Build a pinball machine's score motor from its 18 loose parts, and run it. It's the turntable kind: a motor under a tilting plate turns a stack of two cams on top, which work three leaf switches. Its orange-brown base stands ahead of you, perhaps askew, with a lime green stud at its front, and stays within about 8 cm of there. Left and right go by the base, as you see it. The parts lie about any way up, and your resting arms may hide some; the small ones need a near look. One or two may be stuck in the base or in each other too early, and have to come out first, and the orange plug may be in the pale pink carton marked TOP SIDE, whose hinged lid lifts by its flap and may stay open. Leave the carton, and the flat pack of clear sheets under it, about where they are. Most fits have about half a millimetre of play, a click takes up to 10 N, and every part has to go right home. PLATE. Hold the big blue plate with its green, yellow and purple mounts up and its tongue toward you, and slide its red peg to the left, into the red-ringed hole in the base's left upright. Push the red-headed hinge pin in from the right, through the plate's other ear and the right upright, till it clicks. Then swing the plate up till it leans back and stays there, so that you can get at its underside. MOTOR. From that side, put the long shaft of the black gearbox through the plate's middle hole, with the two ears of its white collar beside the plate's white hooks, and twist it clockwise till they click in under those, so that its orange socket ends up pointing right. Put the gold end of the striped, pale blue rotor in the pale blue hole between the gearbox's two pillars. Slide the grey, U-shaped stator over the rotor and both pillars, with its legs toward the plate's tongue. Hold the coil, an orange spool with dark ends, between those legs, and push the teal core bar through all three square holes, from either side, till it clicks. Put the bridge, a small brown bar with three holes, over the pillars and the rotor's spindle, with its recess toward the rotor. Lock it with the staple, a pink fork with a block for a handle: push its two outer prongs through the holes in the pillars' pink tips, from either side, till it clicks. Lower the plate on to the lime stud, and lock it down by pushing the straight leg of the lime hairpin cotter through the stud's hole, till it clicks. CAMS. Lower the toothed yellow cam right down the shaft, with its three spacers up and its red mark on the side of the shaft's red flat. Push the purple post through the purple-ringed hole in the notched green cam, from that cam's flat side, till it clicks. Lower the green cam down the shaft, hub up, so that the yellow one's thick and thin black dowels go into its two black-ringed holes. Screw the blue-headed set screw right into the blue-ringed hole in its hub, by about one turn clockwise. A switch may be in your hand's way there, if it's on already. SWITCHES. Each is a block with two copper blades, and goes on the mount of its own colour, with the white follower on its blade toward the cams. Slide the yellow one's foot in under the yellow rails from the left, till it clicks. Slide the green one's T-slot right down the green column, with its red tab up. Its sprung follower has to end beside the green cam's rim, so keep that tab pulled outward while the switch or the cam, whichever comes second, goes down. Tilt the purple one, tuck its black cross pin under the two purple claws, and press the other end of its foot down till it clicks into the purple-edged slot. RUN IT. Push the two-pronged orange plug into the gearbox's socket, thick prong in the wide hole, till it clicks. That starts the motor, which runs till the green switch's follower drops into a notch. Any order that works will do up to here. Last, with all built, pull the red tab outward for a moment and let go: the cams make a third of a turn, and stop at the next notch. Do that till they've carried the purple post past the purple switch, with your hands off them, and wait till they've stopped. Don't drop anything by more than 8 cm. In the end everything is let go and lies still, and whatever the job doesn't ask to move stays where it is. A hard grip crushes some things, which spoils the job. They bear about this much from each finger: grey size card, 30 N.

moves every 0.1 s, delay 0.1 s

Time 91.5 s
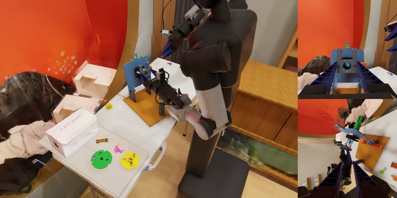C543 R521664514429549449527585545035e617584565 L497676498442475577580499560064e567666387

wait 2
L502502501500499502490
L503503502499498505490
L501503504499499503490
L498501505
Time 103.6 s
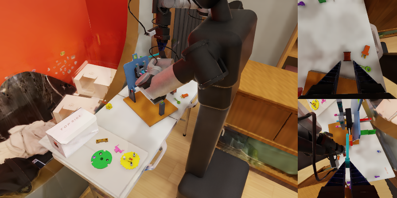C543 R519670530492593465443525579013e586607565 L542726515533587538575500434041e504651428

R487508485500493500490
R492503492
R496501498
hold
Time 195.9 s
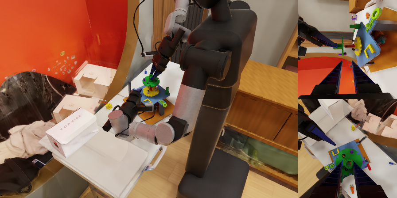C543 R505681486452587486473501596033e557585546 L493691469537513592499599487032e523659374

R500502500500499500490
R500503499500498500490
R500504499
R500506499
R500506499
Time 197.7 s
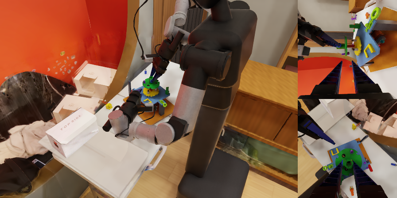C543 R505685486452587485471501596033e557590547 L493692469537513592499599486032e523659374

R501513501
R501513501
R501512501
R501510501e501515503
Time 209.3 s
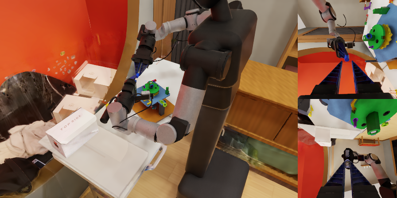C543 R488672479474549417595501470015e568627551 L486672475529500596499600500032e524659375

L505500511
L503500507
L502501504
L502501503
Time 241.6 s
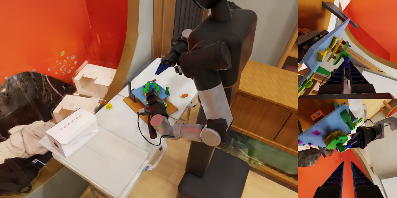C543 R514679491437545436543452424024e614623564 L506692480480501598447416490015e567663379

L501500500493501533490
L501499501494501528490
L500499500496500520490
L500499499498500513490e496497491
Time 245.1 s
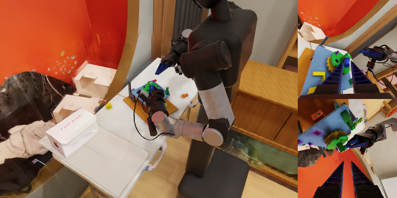C543 R514679491437545436543452424024e614622564 L507692480481500598566426513026e569662379

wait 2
R512503508505493502512 L501500493
R524506516510485504512 L503500487
R539508527515476507507 L498496477498501498500
R551507530518469509500 L492492470496502496500
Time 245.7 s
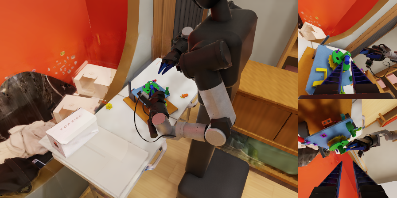C543 R522681494447549431558462428035e617621564 L507692476482501598565425513026e569661377

R554509534519468510500 L482487475488508484526
R554509532519467510500 L479485486483513475526
R530506519511481505500 L481483495487511483514e436485463
R527508523511483505500 L487491502486508480500e438483475
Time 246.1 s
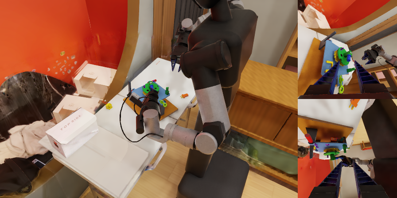C543 R544685506472562427589487455036e621614564 L502688468494519598548414519051e556656364

R520506515508487504500 L495499504488504483500
R527509524511483505500 L496501507486504480500
R520506515508486505500 L497502505488503483500
R524511527511486504500 L492503506486500483500
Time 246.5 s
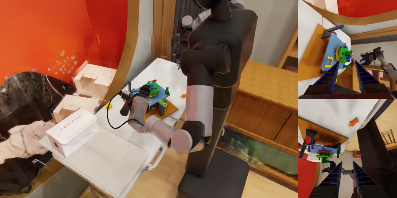C543 R554688514484570431597499477036e622611565 L498688469509537592522409535051e535650357

R517508519508489503500 L497506504487497484500
R523511527511486503500 L491506507483496480500
R533518538516479505500 L490511509478491473500
R522512528511487502500 L487506507484493484500
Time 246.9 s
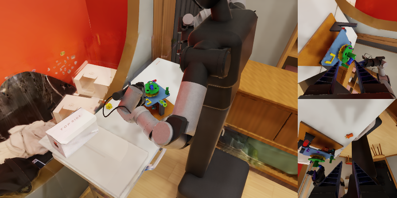C543 R564693525494580441600508500036e623607565 L496692471518555582490418557051e519645360

R521512528510488502500e505497499 L488508507482490482500
R529520541515482504500e509494498 L481514508474480475500e466496530
R534524549517481504500 L474512512472476476500e464497538
R533524548517483504500 L474513512474471478500
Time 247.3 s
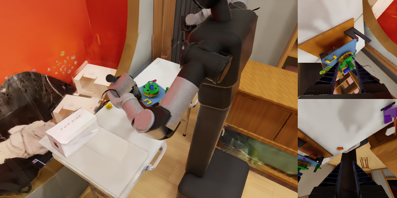C543 R575700541501591458596510526036e626604564 L488697473521573565452450572051e504642370

R536525548517484504500 L471515512475468482500
R538525545517482504500 L471516511477466485500
R539525544517482504500 L469516511479464487500
R534520533513484503500 L468518509482462490500
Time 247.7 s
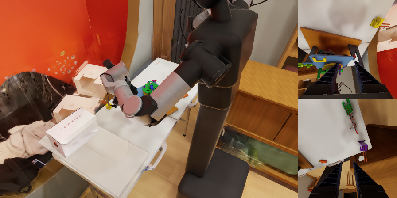C543 R589711562502599484585507553036e631598563 L476704477516588545412492547051e494641385

R530516525511487501500 L467519508483461492500
R519513514506492501500 L466521507486459495500
R511511505502496500500 L462521507488457498500e502509536
R505506502 L461524504492456500500e507511533
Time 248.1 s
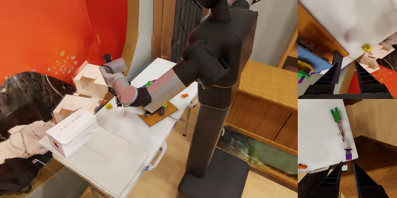C543 R599717572500600498575501566036e634595561 L461713479502596528401506486051e492642399

R502503499 L460523504495455502500
L463522502498461504500
L469518504500468505500
L480516501500480503500
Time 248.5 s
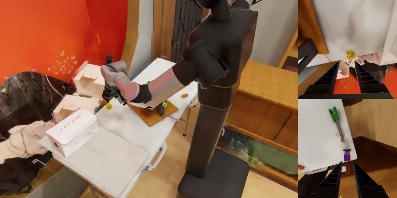C543 R599718572500600499574501567036e634595561 L445722480484597518427501431051e494646411

L489512503501491502500
L495506501501496501500
L499501501
L500499502
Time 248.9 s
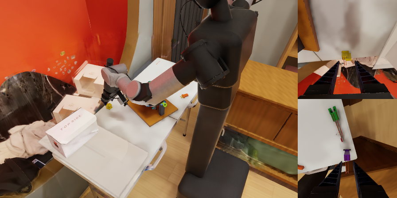C543 R599718572501600499574500567036e634596561 L440727480479597516438500422051e496647415

L500499502
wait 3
R499506500
R499512500
R500518500 L498506502
R500522501 L497512504500499500500
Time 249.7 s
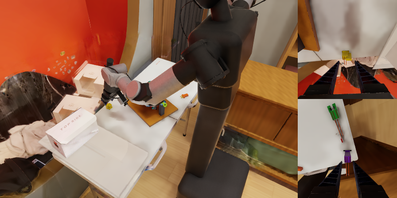C543 R599721572501600498574501567036e634599562 L440727481479596516438500422051e496647416

R500522501 L496518502
R499519501 L496520502
R499512502 L497516500
R499507501 L499511499
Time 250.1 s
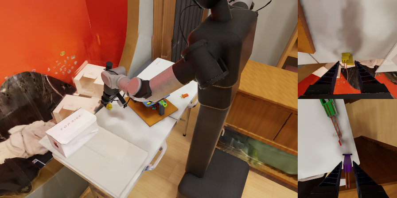C543 R600730571501600498575501567036e633606562 L439733482479596516439500421051e497647421

R499504502 L499506499
R499502501 L500503499
R499500502501500501464 L500501500499500500460
R499500501501500501464 L501501500499500500460
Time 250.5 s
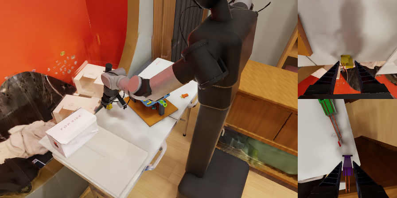C543 R599731572500600498575501567029e633608562 L438735482479596516439500421044e497646423

R501500500500500500478 L501501500500500500462
R501500501500500500479 L500501499500500500465
R500500501500500500479 L500501498500499500465
L499500498500499500465
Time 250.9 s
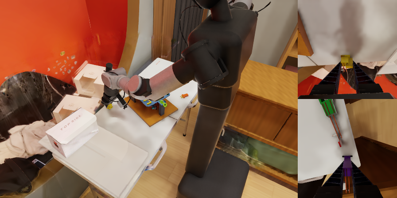C543 R599731572500600498575501567022e633608562 L439735483479596516439500421036e497646423

hold
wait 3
R499490500 L500493500
R499480499 L501486500
R481469487 L511478496500502500490
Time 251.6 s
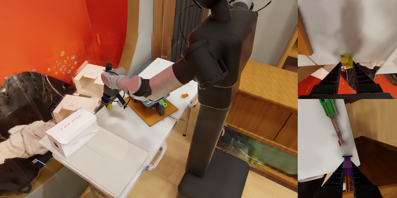C543 R600729572500600498574501567022e633606562 L438734482479597515439499420036e497647421

R464464474500501499490 L522474491500504500490
R449466466 L539477485500507500490
R447471465501501501490 L551479482500509499490
R444476461501502502490 L556480479500509499490
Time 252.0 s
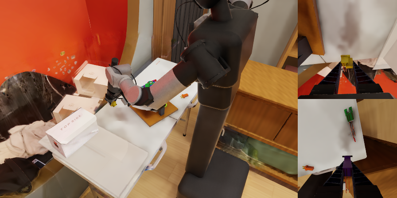C543 R586716562503600499577498564022e629603563 L449724476481597516435499424036e498650407

R443477462500501503490 L554477479501508500490e519513461
R442479462499501503490 L554476477501509500490e521511463
R443481464 L551474477501508500490
R443484463500500502490 L547474478501507501490
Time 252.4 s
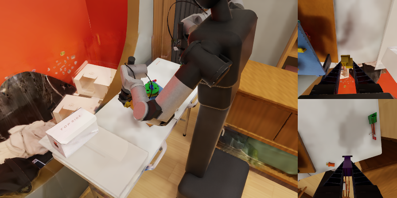C543 R564707546501600499579500561022e617613565 L471715466483597517426499432036e504654390

R442485463499501502490 L546475479501507501490
R445486461499500500490 L536483487501505500490
R446487461 L528490495501504500490
R447489459499498499490 L518497501
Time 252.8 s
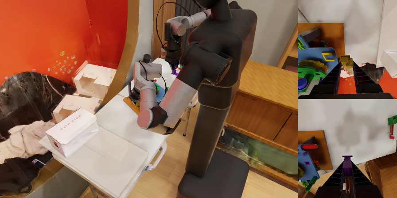C543 R542702531501600498579501561022e595624562 L487707459484597520421499438036e508653381

R448491459 L512501503e494495499
R451494461 L506501503e490492499
R455497464500501499490e448492471 L501499502
R465502474e460490476 L501499502
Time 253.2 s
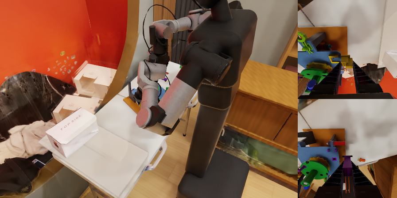C543 R521699514502600496579501562022e572628552 L491707459484597519421499439036e507652380

R473506483 L501499502
R486509493 L501499502e491492498
R492509498 L500499502e489490498
R497506501
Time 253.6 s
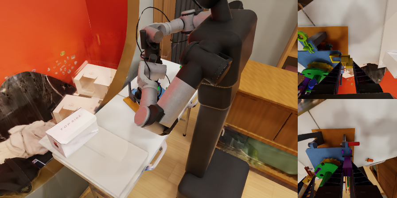C543 R511701508502600497579500561022e561626545 L491707460484597520421499439036e505651380

R499502499
hold
hold
hold
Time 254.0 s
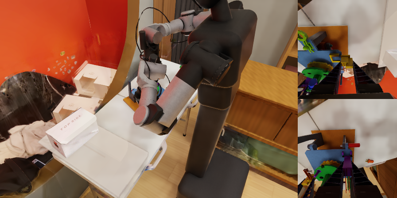C543 R511702508502600497579500561022e561626544 L491707460484597520420499440036e504650380

hold
hold
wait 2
L500502501
L501503503501500501490
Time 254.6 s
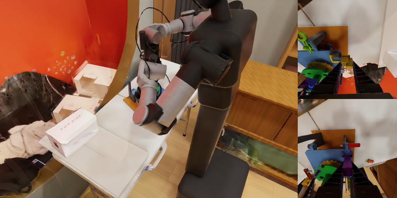C543 R511702508502600497579500561022e561626544 L491707460484597520420499440036e504650380

L503502504
L506501504
L504500502e495497502
L504500502e494496503
